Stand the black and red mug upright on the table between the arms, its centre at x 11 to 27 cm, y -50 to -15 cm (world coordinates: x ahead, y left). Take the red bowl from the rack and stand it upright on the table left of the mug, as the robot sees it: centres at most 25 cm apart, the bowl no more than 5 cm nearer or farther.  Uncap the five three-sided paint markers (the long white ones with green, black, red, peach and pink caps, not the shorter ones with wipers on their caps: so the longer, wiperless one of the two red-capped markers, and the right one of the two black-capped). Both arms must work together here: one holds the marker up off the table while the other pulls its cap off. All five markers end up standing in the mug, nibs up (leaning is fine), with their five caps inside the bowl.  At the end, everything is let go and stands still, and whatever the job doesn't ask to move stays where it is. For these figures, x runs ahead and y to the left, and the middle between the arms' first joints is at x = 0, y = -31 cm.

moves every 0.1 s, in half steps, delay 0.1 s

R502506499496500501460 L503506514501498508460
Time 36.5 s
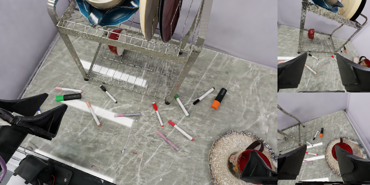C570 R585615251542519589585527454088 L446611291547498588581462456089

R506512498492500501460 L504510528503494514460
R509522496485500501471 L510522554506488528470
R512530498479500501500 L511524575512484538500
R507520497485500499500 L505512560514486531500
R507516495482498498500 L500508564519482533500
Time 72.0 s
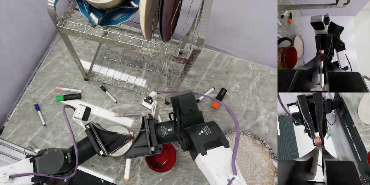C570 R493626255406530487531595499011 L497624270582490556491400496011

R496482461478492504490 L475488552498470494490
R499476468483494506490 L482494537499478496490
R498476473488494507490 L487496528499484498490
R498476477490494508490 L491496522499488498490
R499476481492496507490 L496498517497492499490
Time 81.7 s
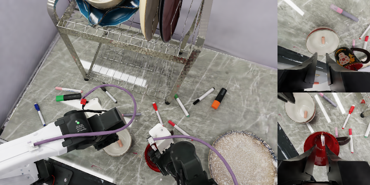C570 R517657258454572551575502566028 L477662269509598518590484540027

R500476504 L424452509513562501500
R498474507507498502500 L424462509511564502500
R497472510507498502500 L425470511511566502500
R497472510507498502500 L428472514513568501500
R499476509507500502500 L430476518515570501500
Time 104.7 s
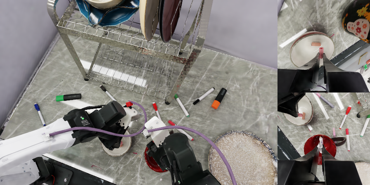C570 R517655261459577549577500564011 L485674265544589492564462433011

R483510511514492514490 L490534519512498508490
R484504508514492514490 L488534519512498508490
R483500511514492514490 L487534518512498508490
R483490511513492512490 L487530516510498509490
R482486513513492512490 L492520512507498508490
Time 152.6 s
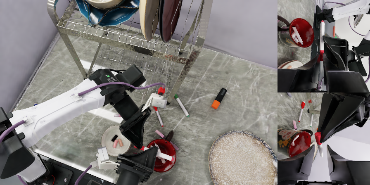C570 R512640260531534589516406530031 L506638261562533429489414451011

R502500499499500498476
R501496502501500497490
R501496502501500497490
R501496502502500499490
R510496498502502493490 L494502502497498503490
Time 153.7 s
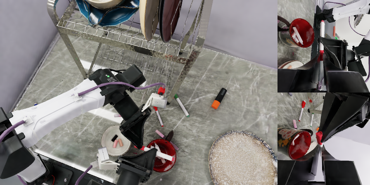C570 R513641260531535589515406532011 L507638261562533429489414450011

R555488492499510468491 L472510504494494519490
R555484492499510468490 L471508502493494520490
R537482495502506478490 L477504500493496515490
R521486492503502484491 L481502501495496510490
R514488493502502489490 L486502503496496508490
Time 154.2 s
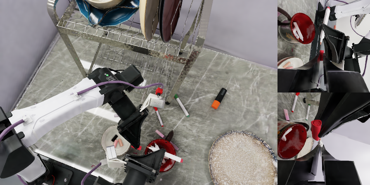C570 R519641259539532587504406533011 L504640261561536429496413451011

R511486494501502491490 L489502504498496505490
R509486495502500493491 L489502506498496505490
R506486498 L489504506496496506490
R504488499 L491504504495496504490
R504490499 L494504500
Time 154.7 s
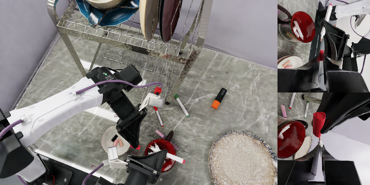C570 R521640259540531586500406533011 L503639262561537430497413451011

R501494497 L497502497
hold
hold
hold
hold
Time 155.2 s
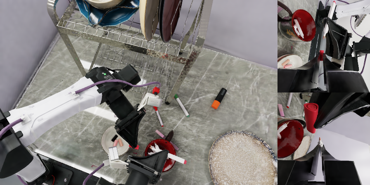C570 R521639258541529587500405532011 L502640262561537430499412452011

R497502503496498508491 L496504501504500500490
R495502504495498515491 L493508503509500501490
R491504505487494528491 L482520504520500501490
R486510507481490541491 L476530509529500502490
R478516510477488552491 L471540515539500500490
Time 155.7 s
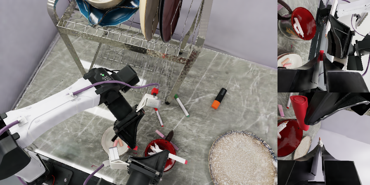C570 R522637258538532587504406533011 L500641261561540431500413450011

R473520512474484555490 L472546523545500500490
R466526513472482555490 L474552527549500499490
R462530512470480556491 L474554529551502500490
R457528512471478558491 L475556531553502499490
R455526511471478560491 L476554533553502499490
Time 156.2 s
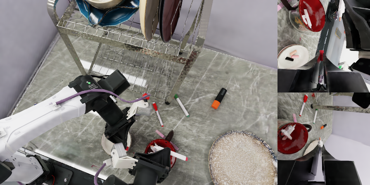C570 R522638260523551583528415544011 L493647261559555441503425434011

R450522510473478559491 L477554534553502499490
R449520511474476561491 L477552534553502499490
R446520510474476561491 L479552536553502499490
R444516510475474563491 L478552534553502499490
R441514509475474565491 L481552535553504499490
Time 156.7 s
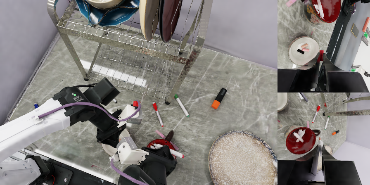C570 R521640261501566575549434557011 L486655263558569457505444417011

R439512508477472564491 L482550537553504499490
R438510506477472564491 L491554533549504499490
R436506507478472566491 L499558530542504499490
R434502508478472568491 L512566527533504498490
R434498508479474570491 L522572526527504498490
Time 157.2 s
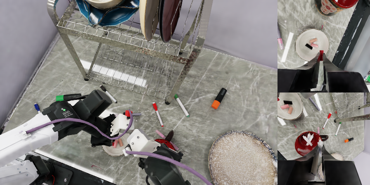C570 R519642263476572565561459568011 L480664265557578473506464407011

R432496506479474570491 L528572524520504497490
R431490504482472571491 L532572522516504496490
R437498502484474566491 L531560520512502498490
R444510498486474559491 L528546517509502496490
R456536491492478546491 L523526517509502496490
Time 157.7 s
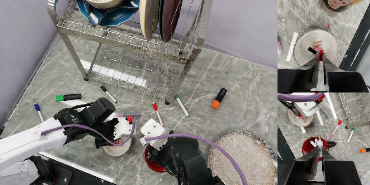C570 R516644264452569554566488574011 L481675266556580478505470405011

R465546487496480536491 L518518515507500497490
R471538490502482527491 L515518511506500500490
R473522497507484523491 L512518508
R474508505513486523491 L509518507
R476508505512486521491 L509518507
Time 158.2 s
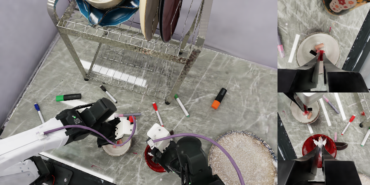C570 R517656260444568547564500577011 L483676267558579479504472404011

R477508502510488520491 L507516506
R476502505511486517491 L504512505
R475496507511486517491 L503504503
R475494507510486515491
R476494505510486515491
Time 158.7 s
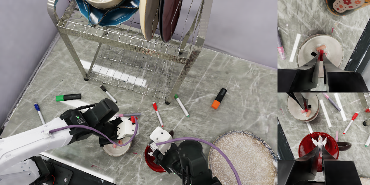C570 R518661259443566548565501576011 L484678268557580481504474404011

R476498505510486515491
R477500502507486514491
R478496504507486514491
R474488505509486514491
R474486505509486514491
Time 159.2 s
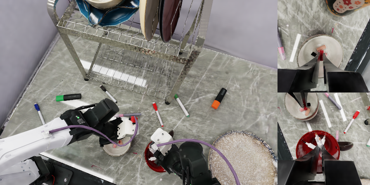C570 R518664259442566548565501576011 L484678268557580481504474404011

R474486504507486514491
R474486504507486514491
R474486504507486514491
R475486503507488512491
R479488501504490511491
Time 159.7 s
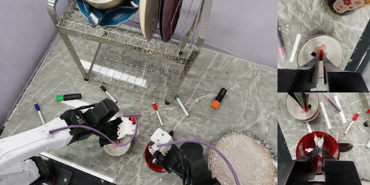C570 R517663259440564549563500577011 L484678268557580481504474404011

R485492499503492507491
R491498499500494504491
R497502497
R501506497
R504506499
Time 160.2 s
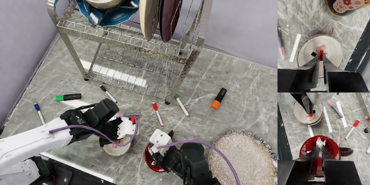C570 R515661260435559547559501580011 L484678268557580481504474404011

R504506500
R504506500
R502504499
hold
hold
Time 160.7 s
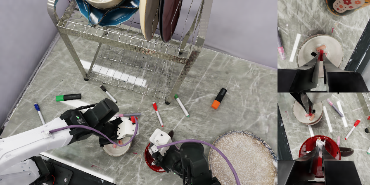C570 R515662260435560547559502580011 L484678268557580481504474404011

hold
R502500499499502498518 L500498500500500500518
R502502499499502498518 L500498500500500500518
R503500501499502498516 L500498500500500500516
hold
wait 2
